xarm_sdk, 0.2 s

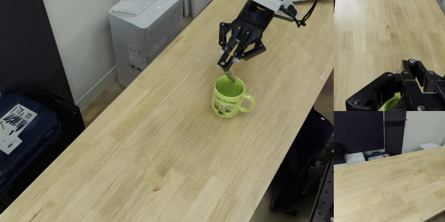R 487 -292 215, 20 73 -65, 97 -26 0, 17. Camera 294 363 862, 30 -55 -78, -88 -48 0
arm.set_servo_cartesian([486.6, -291.5, 215.5, 179.9, -49.5, 75.0])
arm.set_gripper_position(165)

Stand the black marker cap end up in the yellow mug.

arm.set_servo_cartesian([483.1, -296.3, 167.7, 180.0, -48.8, 74.9])
arm.set_gripper_position(1)
